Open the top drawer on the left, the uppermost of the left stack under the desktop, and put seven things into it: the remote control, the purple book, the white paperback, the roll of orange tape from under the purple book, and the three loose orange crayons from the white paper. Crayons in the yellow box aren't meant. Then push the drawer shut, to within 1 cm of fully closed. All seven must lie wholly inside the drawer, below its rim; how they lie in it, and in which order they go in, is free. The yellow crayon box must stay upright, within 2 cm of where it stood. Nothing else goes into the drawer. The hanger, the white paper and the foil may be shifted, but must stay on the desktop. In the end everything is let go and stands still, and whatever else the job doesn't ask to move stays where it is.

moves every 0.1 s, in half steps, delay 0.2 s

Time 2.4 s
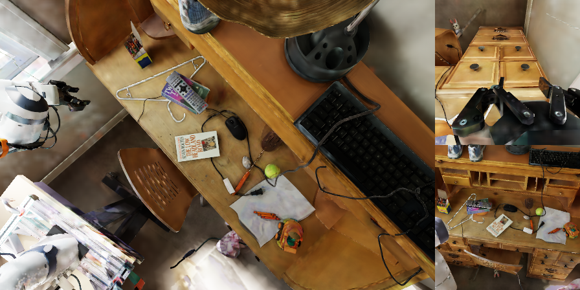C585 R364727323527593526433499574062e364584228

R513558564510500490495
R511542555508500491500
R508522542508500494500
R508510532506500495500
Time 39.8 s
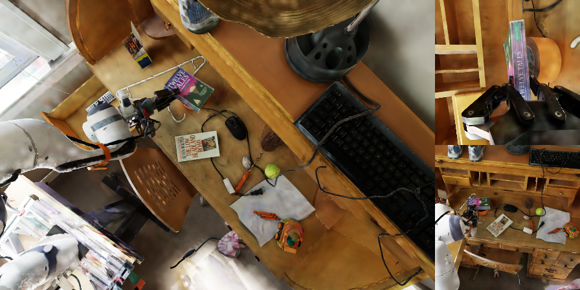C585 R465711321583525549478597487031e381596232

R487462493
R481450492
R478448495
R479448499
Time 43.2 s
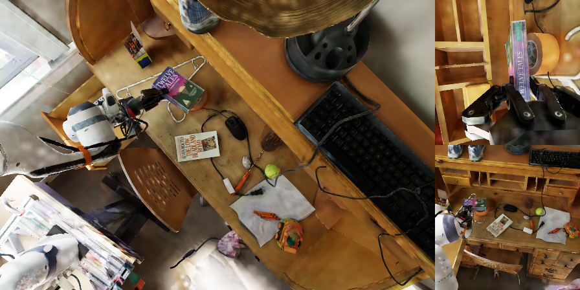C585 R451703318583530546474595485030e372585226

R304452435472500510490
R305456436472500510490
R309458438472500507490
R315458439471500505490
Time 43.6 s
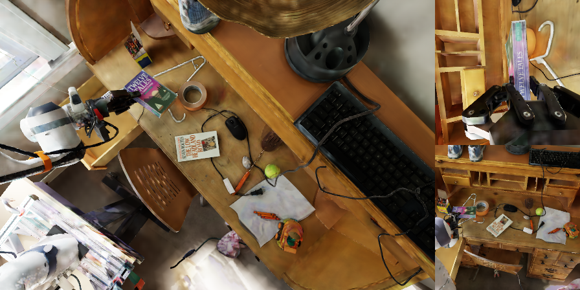C585 R423699313582541541467591475030e362575220

R319460441471500505490
R321460444471500505490
R322462445471498505490
R325478448471498505490
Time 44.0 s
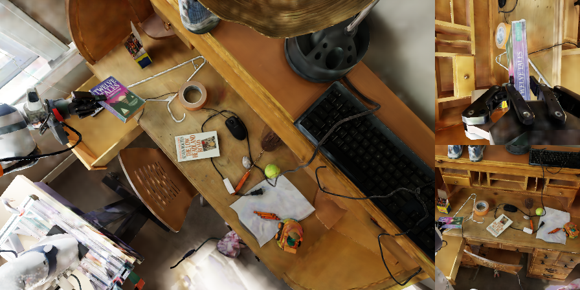C585 R393696308579550534461585465030e353570214

R329494450469498507490
R366546461468498508490
R400592475466500509490
R457638494469500507490
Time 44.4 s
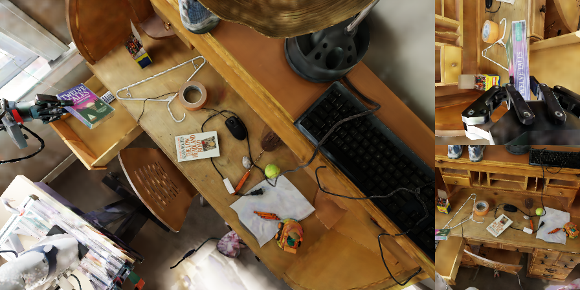C585 R368696303577558528456579457030e347568212

R495668507471502505490
R523672520475500504490
R539664533483500504490
R554646544490498503490
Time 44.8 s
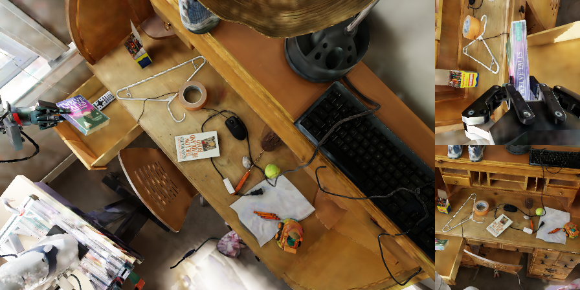C585 R360717299575564518452570447030e344578222

R560630552495496504490
R557616552498496504490
R553606547500496503490
R541592541501496504490
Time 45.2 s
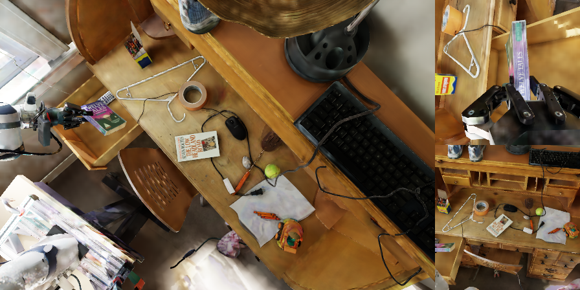C585 R370737303575565514452567444030e345592235

R533580538501494504490
R521562532501494504490
R514546527503496503490
R505526519
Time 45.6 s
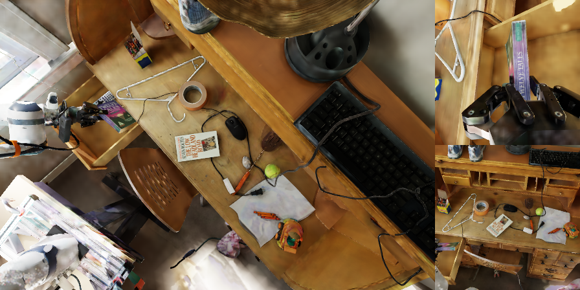C585 R377750307575565514452567443030e347603241

R498514514501496504490
R496506511501496504490
R495502509501494504490
R494510505501494504518
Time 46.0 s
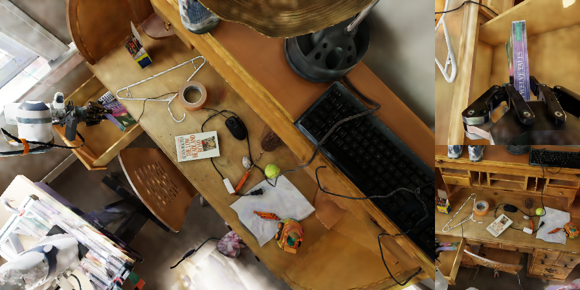C585 R378753309575565514452568444030e348607243

R491520502501496504518
R491532495500498503535
R488542492500498503528
R479550484500498503529
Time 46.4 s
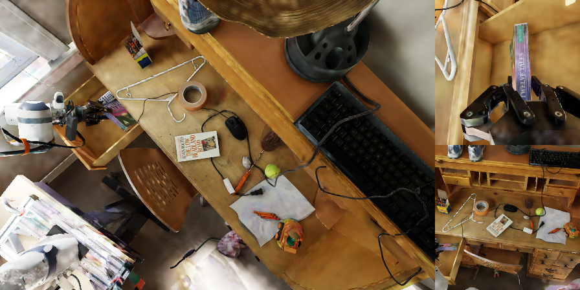C585 R378754309574565515452568444045e347608243

R470554475500496503520
R464542475500496503512
R463526476
R470512485
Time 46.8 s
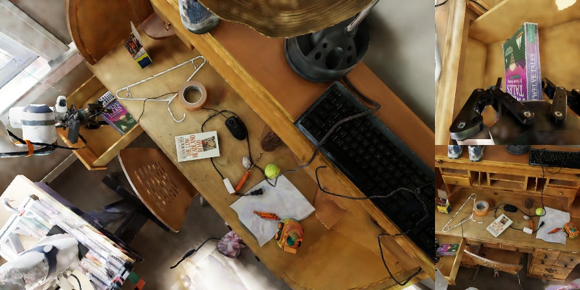C585 R376760306574565515452567443074e346611244

R481504492
R488500494
R492500493
R492500493
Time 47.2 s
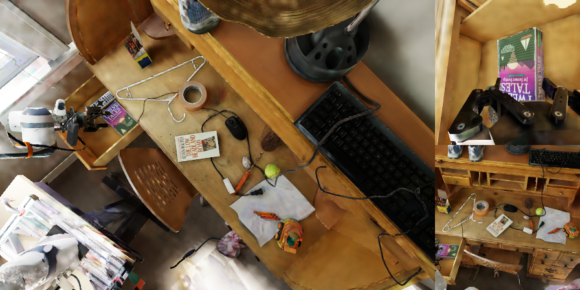C585 R373761305574565515453567443075e345612244

R492500493
R492500493
R494500492
R495500491
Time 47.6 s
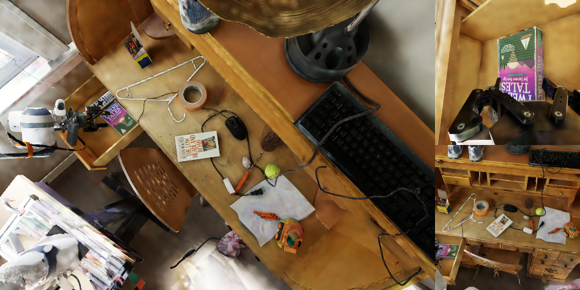C585 R373761305574565516453567443075e345612244

R499498493
R501498494
R503496497
R502496499
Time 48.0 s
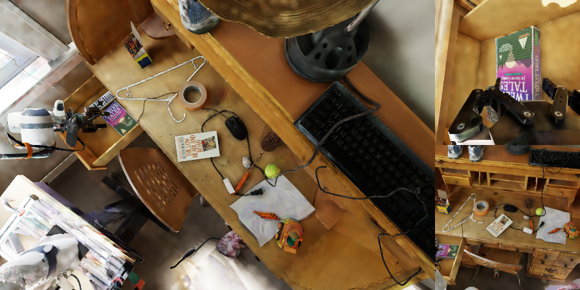C585 R372762304574566516453567443075e345612244

R500496500
hold
hold
hold
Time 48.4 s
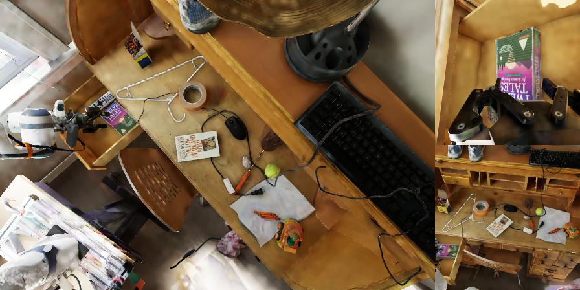C585 R372761304574566516452567443075e345612244

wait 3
R500482500
R500462500
R500424500
R502392499
R503352495498502501500
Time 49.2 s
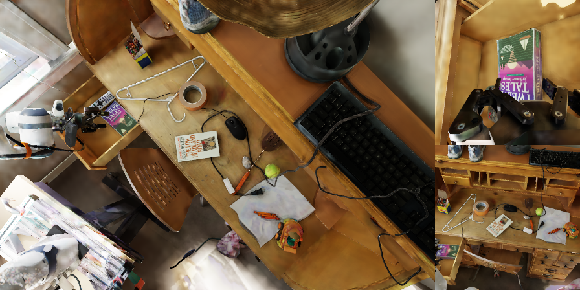C585 R372759304573566516452567443075e346609243

R505324491
R527310491499512508500
R548306492503518513500
R581322499506530523500
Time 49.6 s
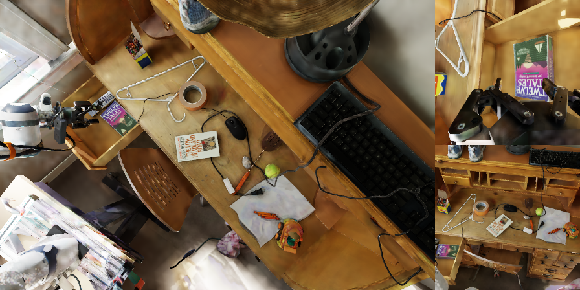C585 R372737307572567517450568446075e348593235

R605342506511538532500
R625374515514544540500
R634400523518548545500
R642434527519548546500
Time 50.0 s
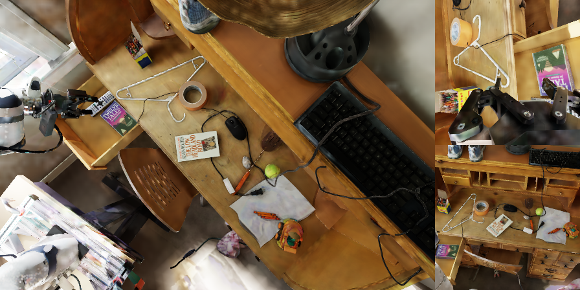C585 R384714309567573511436565459075e355578224

R647456536519550546500
R652482545521548545492
R656498554521548545492
R660518559522548544490
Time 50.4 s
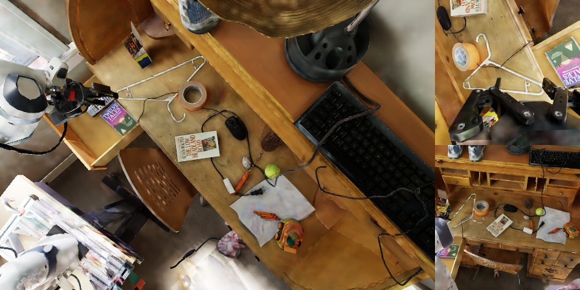C585 R411700311548588503413548490073e368573215

R664534566522548546500
R658544568522544544493
R650550572521542542500
R632548568517536537495
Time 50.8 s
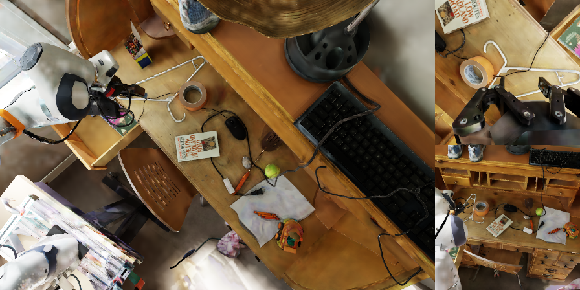C585 R434699314532595504406531516062e379577215

R614546565516532536500
R589540559512526531500
R571534553510520528500
R550528547506514523500
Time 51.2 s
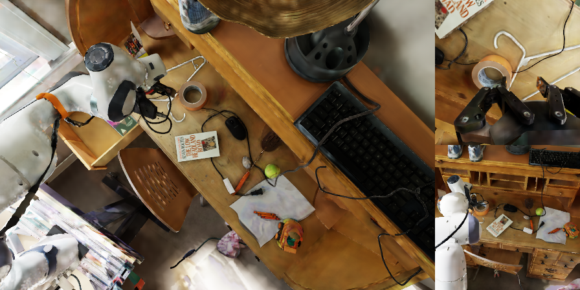C585 R455703319518598509408513538056e393588218

R535524541503510520500
R516522533501504514500
R503520529500500513500
R493518523499498511500
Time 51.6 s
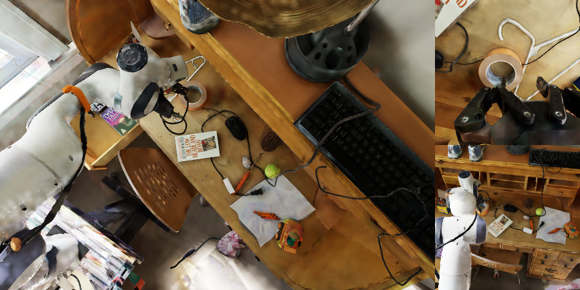C585 R465705322511599512412504547056e400596219

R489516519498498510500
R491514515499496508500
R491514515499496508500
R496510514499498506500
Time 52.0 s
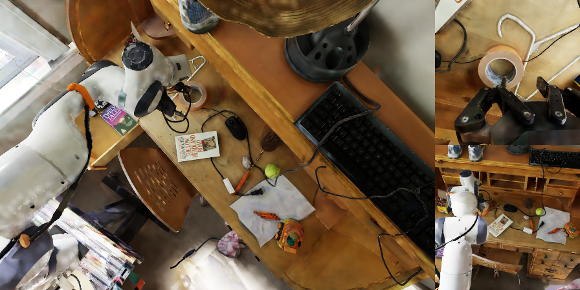C585 R465706324509599512412502548056e401599220

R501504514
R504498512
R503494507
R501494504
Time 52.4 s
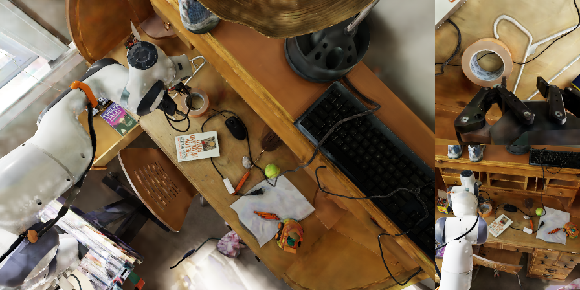C585 R465708325506599512412500547056e402601221

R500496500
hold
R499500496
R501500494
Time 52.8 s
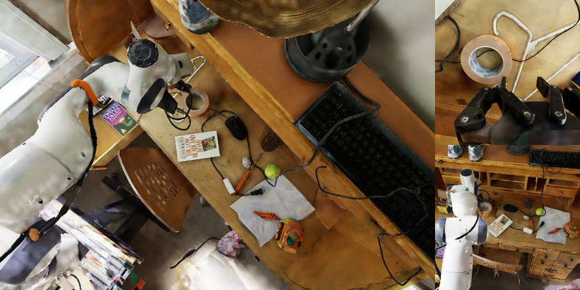C585 R465707326506599513411499546056e402601221

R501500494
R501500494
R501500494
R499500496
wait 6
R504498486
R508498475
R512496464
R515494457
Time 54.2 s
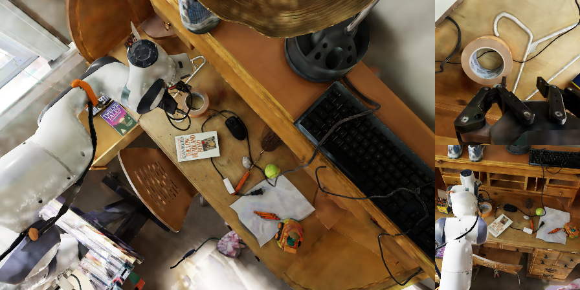C585 R465708325506599512411500547056e402601221

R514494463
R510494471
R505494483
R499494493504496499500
